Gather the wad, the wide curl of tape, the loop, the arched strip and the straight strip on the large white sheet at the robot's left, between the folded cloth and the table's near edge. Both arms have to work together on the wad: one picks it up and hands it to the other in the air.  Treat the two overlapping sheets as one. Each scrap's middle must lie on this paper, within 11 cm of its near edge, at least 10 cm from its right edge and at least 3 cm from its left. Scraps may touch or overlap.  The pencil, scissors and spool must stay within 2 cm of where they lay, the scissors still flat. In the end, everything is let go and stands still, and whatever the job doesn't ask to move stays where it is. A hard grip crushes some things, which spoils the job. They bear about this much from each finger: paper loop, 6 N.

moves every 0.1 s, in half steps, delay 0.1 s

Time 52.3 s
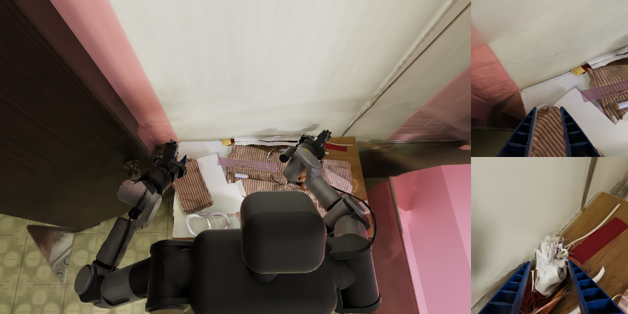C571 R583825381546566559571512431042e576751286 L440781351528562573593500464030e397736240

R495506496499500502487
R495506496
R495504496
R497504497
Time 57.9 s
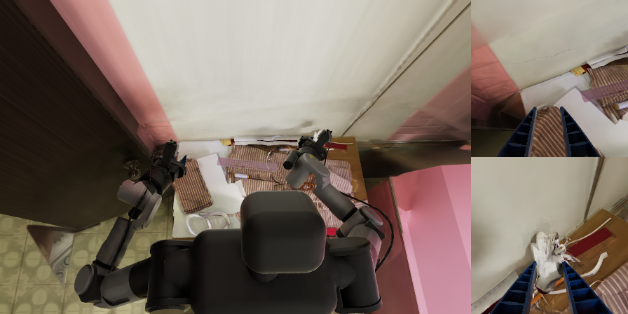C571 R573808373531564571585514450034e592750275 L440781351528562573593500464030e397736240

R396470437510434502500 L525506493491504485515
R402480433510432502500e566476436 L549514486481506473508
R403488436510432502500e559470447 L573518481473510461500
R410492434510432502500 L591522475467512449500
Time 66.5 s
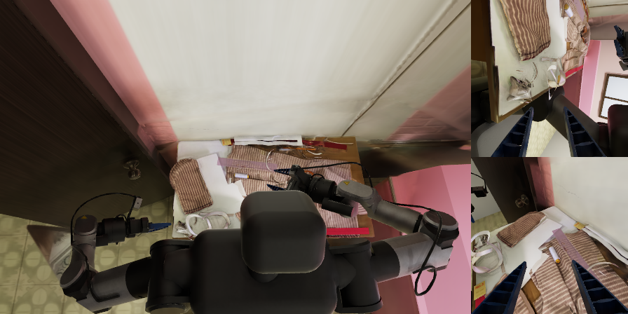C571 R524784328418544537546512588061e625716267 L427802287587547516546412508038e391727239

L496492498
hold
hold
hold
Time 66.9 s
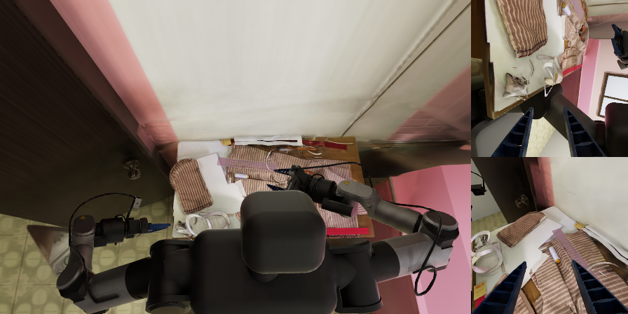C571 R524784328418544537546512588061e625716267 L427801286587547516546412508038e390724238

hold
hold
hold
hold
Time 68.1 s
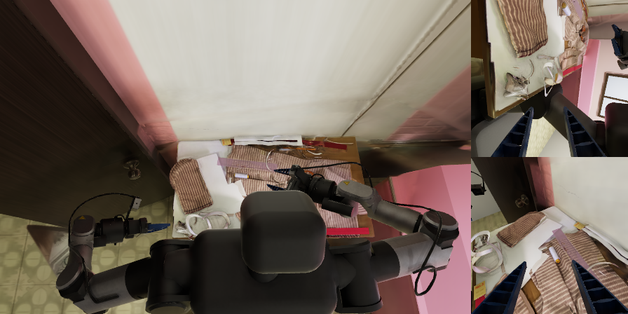C571 R524784328418544537546512588061e625716267 L427801286587547516546412508038e390724238

done
